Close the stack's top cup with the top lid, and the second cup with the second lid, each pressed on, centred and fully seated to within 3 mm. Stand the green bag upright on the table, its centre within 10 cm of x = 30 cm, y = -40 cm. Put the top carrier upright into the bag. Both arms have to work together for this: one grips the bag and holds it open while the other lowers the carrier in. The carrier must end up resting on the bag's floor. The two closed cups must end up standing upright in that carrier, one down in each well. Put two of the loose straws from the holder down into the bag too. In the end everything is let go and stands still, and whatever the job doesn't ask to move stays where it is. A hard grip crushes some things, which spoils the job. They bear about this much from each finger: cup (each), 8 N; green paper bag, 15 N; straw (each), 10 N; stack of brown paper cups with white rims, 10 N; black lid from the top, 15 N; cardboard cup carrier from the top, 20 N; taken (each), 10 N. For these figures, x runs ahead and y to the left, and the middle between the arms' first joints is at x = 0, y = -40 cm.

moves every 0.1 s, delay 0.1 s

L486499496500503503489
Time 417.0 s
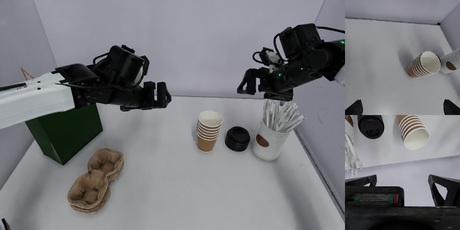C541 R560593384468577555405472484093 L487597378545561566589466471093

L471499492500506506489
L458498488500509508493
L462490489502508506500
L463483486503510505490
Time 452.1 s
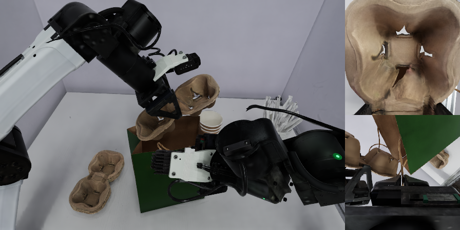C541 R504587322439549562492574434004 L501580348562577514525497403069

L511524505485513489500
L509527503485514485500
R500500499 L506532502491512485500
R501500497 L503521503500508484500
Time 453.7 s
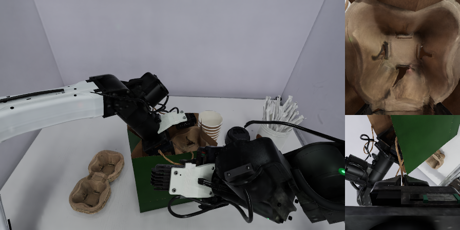C541 R505589317440549563493575435004 L500621348551586506521494402069

R505498496 L490547500496496524500
R503498498 L490549500496497520500
L492549501497497517500
L493539503498497513500
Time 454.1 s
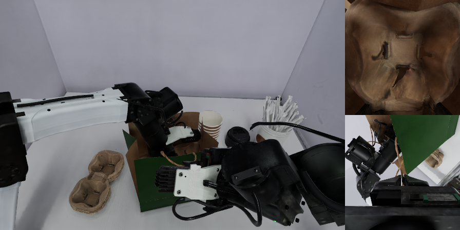C541 R506589316439549563493575434004 L499633348534594502524494403068

L495545502498498513500
L495547502498498512500
L495545502499499511500
L494545502499499511500
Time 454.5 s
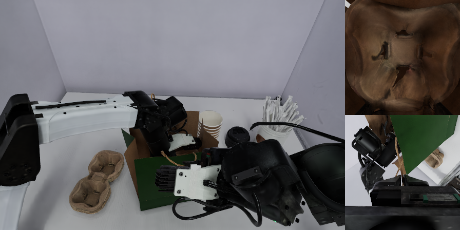C541 R506589316440549563492575434004 L500641348528596500525493403068

L494541502499499510500
L494537503499499510500
L493533502499499509500
L493531501499499509500
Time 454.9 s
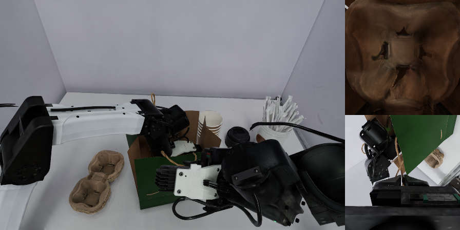C541 R506589316440549563492575434004 L500648348525597499525493404068

L493529501500499509500
L493529500500499509500
L493530500499499509500
L493530500499499509500
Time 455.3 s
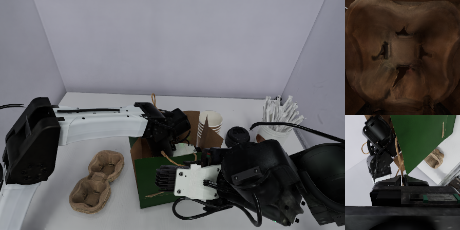C541 R506589316440549563492575434004 L500651348524597499525493404068

L492530500499499508500
L492526500499499508500
L492523500499499508500
L492522500499499508500
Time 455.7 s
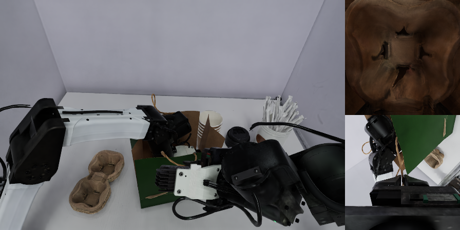C541 R506589316440549563492575434004 L501653349523597499526493404068

L492522500499499508500
L491521500499499508500
L491520499499499508500
L492519499499499507500
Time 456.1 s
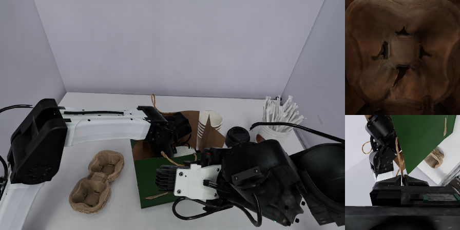C541 R506589316440549563492575434004 L500655349521598499526493404068

L493512499500499505500
L495504499
L496502499
L496502499
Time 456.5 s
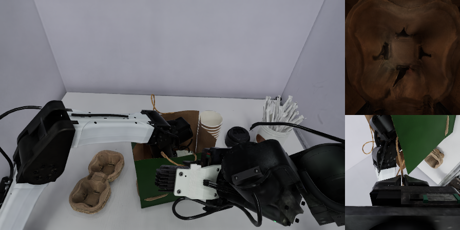C541 R506589316440549563492575434004 L500658349518598500526495404068

L496502499
L496502499
L496502499
L497502499
L497501499
L498501499
L499501499
L500500500
L500500500500500500514
L500500500500500500508
L500500500500500500505
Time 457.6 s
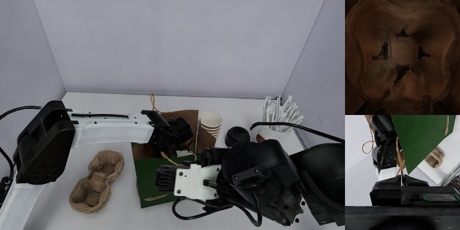C541 R506588316439549563492575434004 L499658349517599500527496404074

L502499499
L502499499
L502499499
L502499499
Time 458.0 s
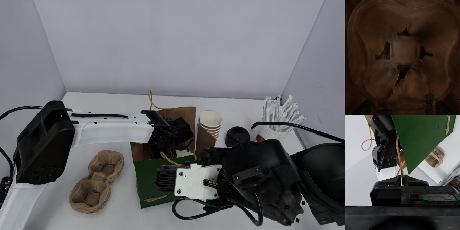C541 R506588316439549563492575434004 L499658349516599501527496404076

L502482499
L501466499
L501466500
R501502500 L505469502501501497500
R502504500 L508475504502501495500
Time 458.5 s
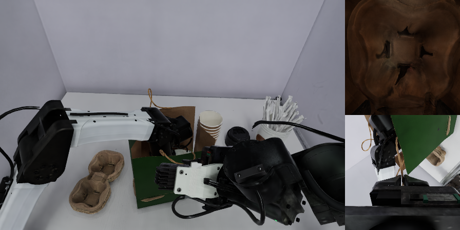C541 R506587316438547563490574434004 L497656348512599498528495404075

R502505500 L509478504502501495500
R501505500 L511478505503501494500
R501505500 L512478505503501493500
R501505500 L511481505503501493500
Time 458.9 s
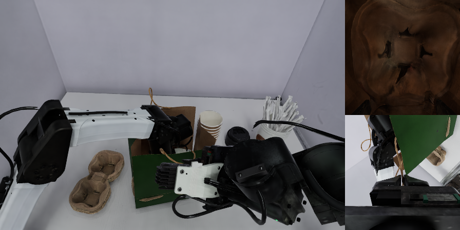C541 R506587316438547563490574434004 L496654348511599498528495404075

R501504500 L509485504502501494500
R500503500 L507487502502501495500
R500503500 L507488501502501496500
L505490500501501496500
